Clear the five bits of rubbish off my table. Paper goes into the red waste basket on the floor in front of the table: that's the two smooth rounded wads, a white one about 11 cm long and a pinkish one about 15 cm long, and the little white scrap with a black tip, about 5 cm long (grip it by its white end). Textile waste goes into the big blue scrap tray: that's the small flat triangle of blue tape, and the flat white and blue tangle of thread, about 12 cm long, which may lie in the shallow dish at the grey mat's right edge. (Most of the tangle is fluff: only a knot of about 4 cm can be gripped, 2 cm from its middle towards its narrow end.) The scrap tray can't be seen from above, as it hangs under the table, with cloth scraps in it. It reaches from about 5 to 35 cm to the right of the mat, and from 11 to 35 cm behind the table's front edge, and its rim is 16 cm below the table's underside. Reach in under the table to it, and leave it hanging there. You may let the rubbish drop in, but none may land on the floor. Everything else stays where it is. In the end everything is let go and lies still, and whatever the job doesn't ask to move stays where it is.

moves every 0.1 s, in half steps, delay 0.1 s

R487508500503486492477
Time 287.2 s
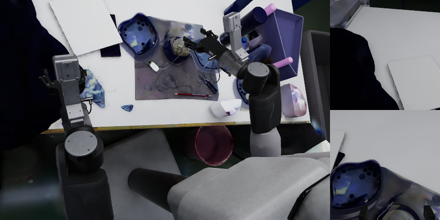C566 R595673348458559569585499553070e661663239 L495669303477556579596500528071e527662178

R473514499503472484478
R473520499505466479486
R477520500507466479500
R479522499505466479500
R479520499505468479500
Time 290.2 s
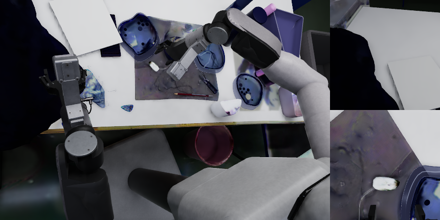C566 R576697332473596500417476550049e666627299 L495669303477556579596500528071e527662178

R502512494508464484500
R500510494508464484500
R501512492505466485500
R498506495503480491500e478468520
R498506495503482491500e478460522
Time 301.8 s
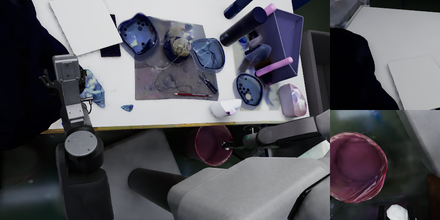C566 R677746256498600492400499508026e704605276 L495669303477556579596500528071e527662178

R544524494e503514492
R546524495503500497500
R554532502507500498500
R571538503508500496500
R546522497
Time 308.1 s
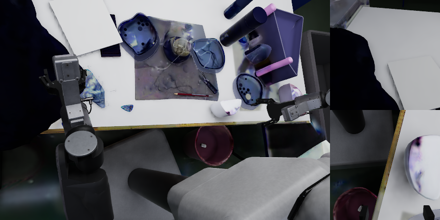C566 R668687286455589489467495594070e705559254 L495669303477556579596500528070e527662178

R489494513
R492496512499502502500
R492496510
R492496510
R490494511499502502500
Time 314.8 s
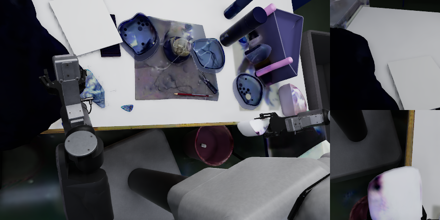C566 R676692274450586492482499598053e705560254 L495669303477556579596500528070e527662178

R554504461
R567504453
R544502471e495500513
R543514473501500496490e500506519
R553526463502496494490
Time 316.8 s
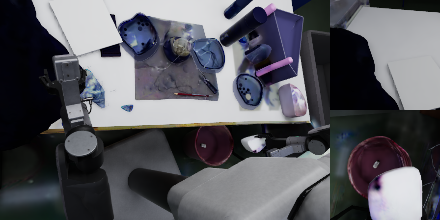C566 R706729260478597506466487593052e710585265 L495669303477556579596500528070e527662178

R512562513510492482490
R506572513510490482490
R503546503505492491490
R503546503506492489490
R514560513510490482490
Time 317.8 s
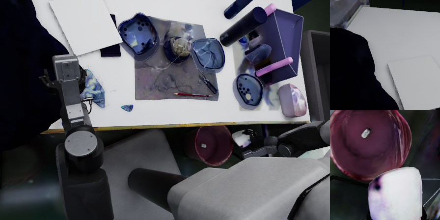C566 R710754268501598521452482586052e705610272 L495669303477556579596500528070e527662178

R505528504503496492490e496528492
R506522502505498493490
R503518499502496494490
R499516502
R501516503503498497490
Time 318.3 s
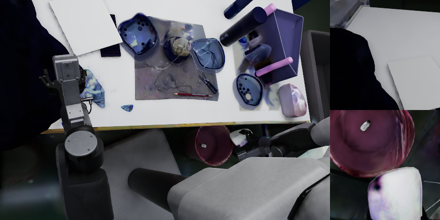C566 R711759269506597523448483584052e703616271 L495669303477556579596500528070e527662178

R503516503504498495490
R500516500
R499510502
R500506500
hold
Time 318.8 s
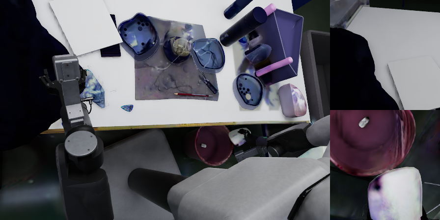C566 R711762270508596525447483583052e702619271 L495669303477556579596500528070e527662178

hold
hold
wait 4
R500500500500498500519
R500500500500498500519
R500500500500500500516
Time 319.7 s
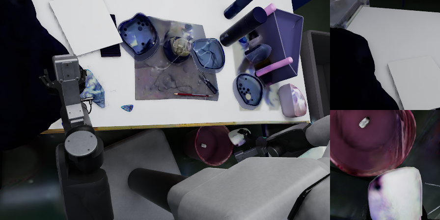C566 R711762270508596525446483583060e702620271 L495669303477556579596500528070e527662178

hold
hold
hold
hold
hold
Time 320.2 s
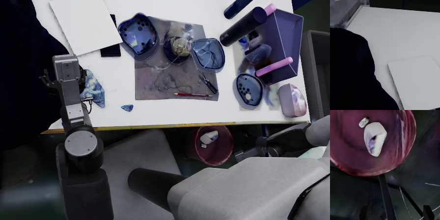C566 R711762270508596525447483583069e702620271 L495669303477556579596500528070e527662178

hold
hold
hold
R472488496502488507484
R444474496501476515484
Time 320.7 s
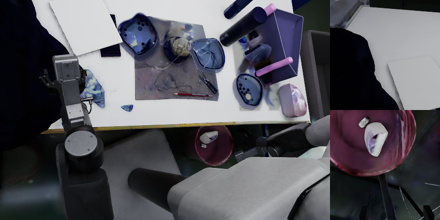C566 R710762270506596526445482582067e702619271 L495669303477556579596500528070e527662178

R453474494500482513490
R456474498500482511500
R442472497502476513500
R450474497500482511500
R450472497500482511500
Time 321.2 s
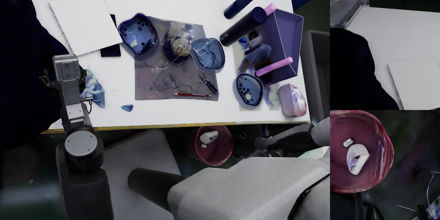C566 R696756269489596525432474569055e704614272 L495669303477556579596500528070e527662178

R442470497502476513500
R448474497502480511500
R448474499500480511500
R440470496500476511500
R446472498502480511500
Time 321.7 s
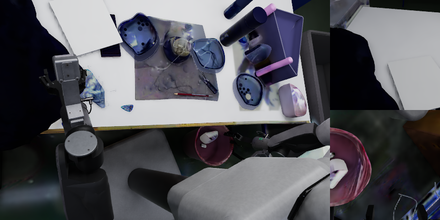C566 R681749267473594522423466554055e705609272 L495669303477556579596500528070e527662178

R444472497503480510500
R438470495503478510500
R439472498502480511500
R442472497503478510500
R437470497505478510500
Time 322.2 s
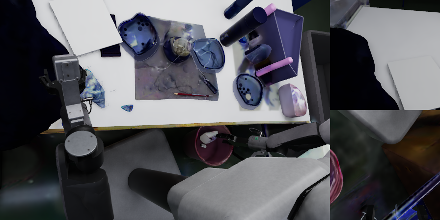C566 R665743266460590517417457536055e706605272 L495669303477556579596500528070e527662178

R435470499505480510500
R436470501505478510500
R434468500507478511500
R432466502507478509500
R457478502504488506500
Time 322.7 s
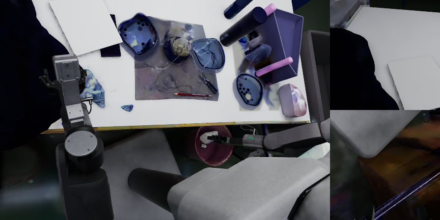C566 R649735264450586511416448517055e706603272 L495669303477556579596500528070e527662178

R456478504504488506500
R448472499506482506500
R432464500507480511500
R455476501504488506500
R457476502507488505500
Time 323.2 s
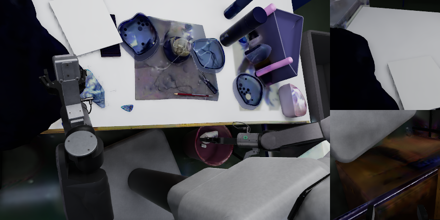C566 R636729263443582507418443502055e706602272 L495669303477556579596500528070e527662178

R444468496508482507500
R434462496507480509500
R456474499506488506500
R456474499506488506500
R445468494509484505500
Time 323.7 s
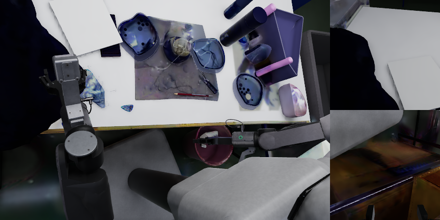C566 R624722261439579503422439487055e706602273 L495669303477556579596500528070e527662178

R430460495510480508500
R451472496506488506500
R437462497510484508500
R417448490516476508500
R394434495520472509500e489530507
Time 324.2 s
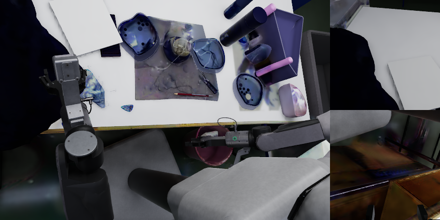C566 R610714259435576500428438470055e705604274 L495669303477556579596500528070e527662178

R391434496520472509500e486540510
R407448506519480507500
R423464514518484504500
R428468524518484502500
R451476519512490502500
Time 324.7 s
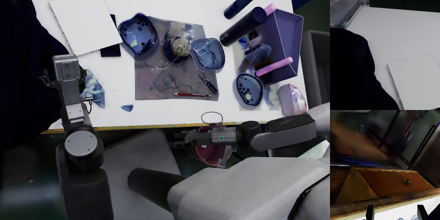C566 R588703261433574499438443446055e700613278 L495669303477556579596500528070e527662178

R453482526512494502500
R448492535514494496500
R434490545518492498500
R453492532513494500500
R453496530511496498500
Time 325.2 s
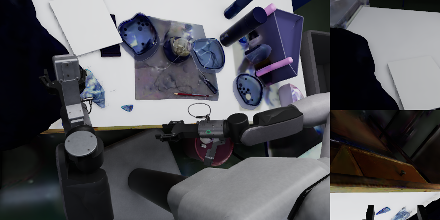C566 R575700268434575503442451435055e691622285 L495669303477556579596500528070e527662178

R447502537513494492500
R430496543515494494500
R451496532510496497500
R454498529510496497500
R447502537513496492500
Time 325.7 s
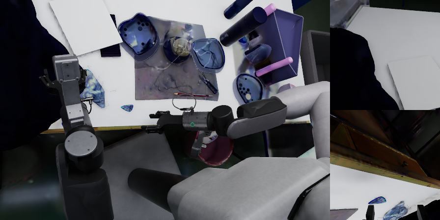C566 R563700275438578507442461428055e679628291 L495669303477556579596500528070e527662178

R432498542513496492500
R450494527510496497500
R452494530510496495500
R447500537512496489500
R431494542514496490500e419518514
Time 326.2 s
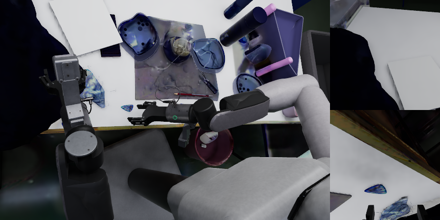C566 R551701283444582513443472423055e665633295 L495669303477556579596500528070e527662178

R452494528508498494500e447514505
R451494525506498494500
R446498534510498489500
R434490538514496490500
R453492526509498493500
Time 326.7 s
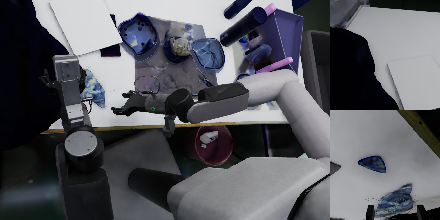C566 R538701291451585518443485419055e648635298 L495669303477556579596500528070e527662178

R461492522506498494500
R465494522507498492500
R465492522508500494500
R471492515506500496500
R478494514504498495500
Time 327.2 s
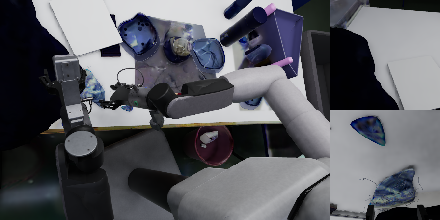C566 R529700296456587523444493417055e635633299 L495669303477556579596500528070e527662178

R483496513
R485496512503500497500
R486496510
R485496507503500497500
R488496511
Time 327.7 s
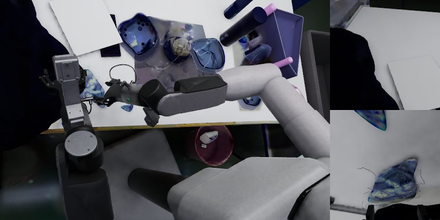C566 R525699298458588525445497417055e629632299 L495669303477556579596500528070e527662178

R491496507503500499500e485484506
R496498505e491486507
hold
hold
hold
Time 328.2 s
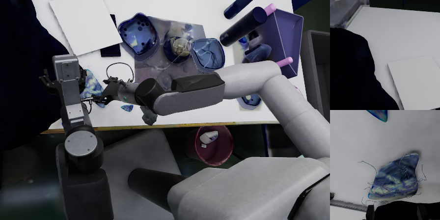C566 R523698299459588526445499417055e627630299 L495669303477556579596500528070e527662178

hold
R501506503
R501512503501498498500
R501516503
R501516503501496498500
R501516503
R502516505
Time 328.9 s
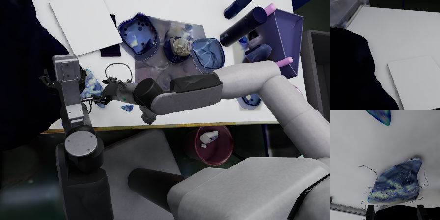C566 R523701300459588525446499416055e627630299 L495669303477556579596500528070e527662178

R501518503499498497500
R502518501
R501516503501496498500
R501516503
R501514503
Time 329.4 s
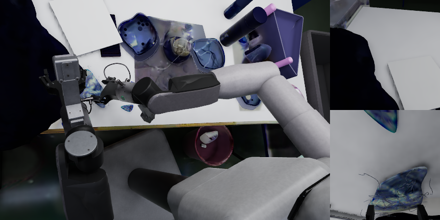C566 R523705300460588524448500414055e626630299 L495669303477556579596500528070e527662178

R499514502
R499516502
R499518502
R499516502
R497514501
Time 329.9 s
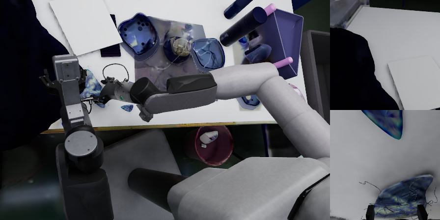C566 R523708301460588524449500414055e625631298 L495669303477556579596500528070e527662178

R497514501
R497516501
R498512499
R500508500
R500506500
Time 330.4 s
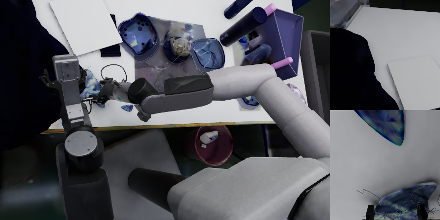C566 R522711302460588524449500414055e624632297 L495669303477556579596500528070e527662178

R500506500
R501506498
R501506498
R503506499
R501506498
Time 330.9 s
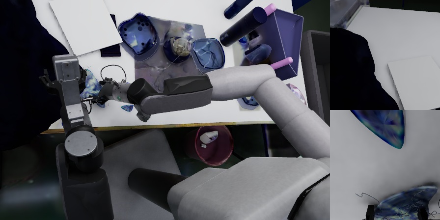C566 R522712302460588524449500414055e624632297 L495669303477556579596500528070e527662178

R500506500
R500506500
R502506501
R503508499
R504508499
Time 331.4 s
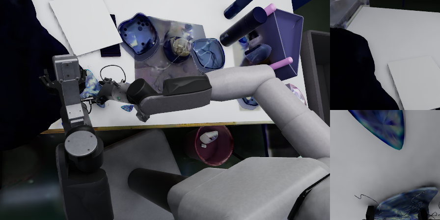C566 R521713302459588524449500414055e624632297 L495669303477556579596500528070e527662178

R500500500
hold
hold
hold
hold
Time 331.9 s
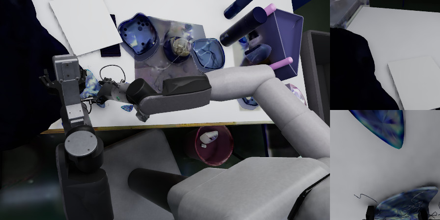C566 R521713302460588524449500414055e623632297 L495669303477556579596500528070e527662178

R500500500500500500467
R500500500500500500467
R500500500499500502478
R500500500499500502495
hold
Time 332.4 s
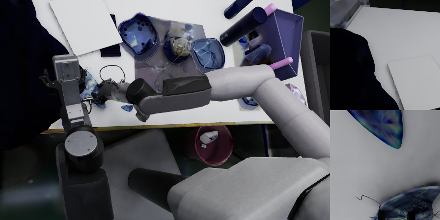C566 R521713302460588524449500414026e624632297 L495669303477556579596500528070e527662178

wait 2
R500496500502500501506
R500490500
R500478500
R499466502
R497456503
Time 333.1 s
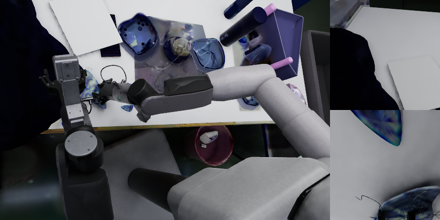C566 R522710301460588524449500414026e624632297 L495669303477556579596500528070e527662178

R497452503
R499468504
R499486504
hold
hold
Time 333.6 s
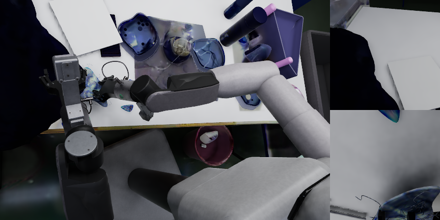C566 R521704302459588525449500414026e626630299 L495669303477556579596500528070e527662178

hold
R525492488489506507500
R551484475480512514500
R551490480483512513500
R553496476485510514500
R560496468481512517500
R565498472483512513500
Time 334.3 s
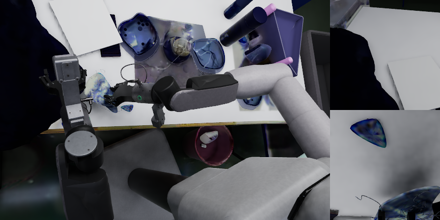C566 R532700296451585517442482420026e642632300 L495669303477556579596500528070e527662178

R563500471485512514500
R564500467486512516500
R572504464487512514500
R549504475490508509500
R547506474493506508500
